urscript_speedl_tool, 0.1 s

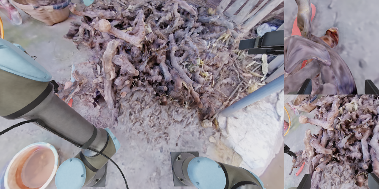R 281 222 256, -59 61 53, 81 49 33, 88. L -610 693 373, -6 98 -19, -100 -5 7, 82. Camera 803, 1 89 45, 100 -1 0

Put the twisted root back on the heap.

speedl(in_tool([0.000, 0.000, 0.000, 0.00, 0.00, 0.00]), a=5) # right
rq_move(0) # right
speedl(in_tool([-0.004, 0.002, 0.009, 0.00, 0.00, 0.00]), a=5) # left
rq_move(17) # left
